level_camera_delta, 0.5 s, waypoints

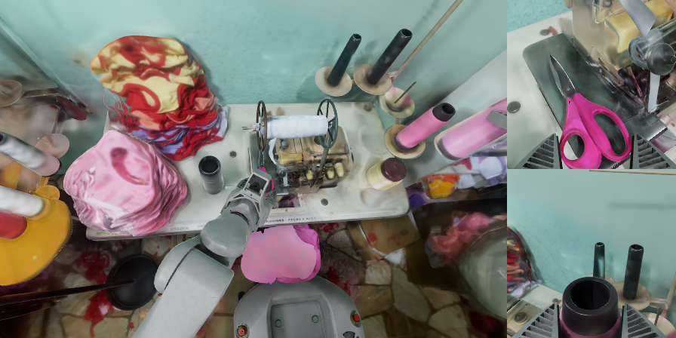R 494 319 265, -49 45 75, 84 1 54, 59. L 75 646 212, 29 77 56, 89 -1 -45, 68. Camera 771, 8 92 38, 100 -8 0

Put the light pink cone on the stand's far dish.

R502480505500500499460 L499505505501501500460
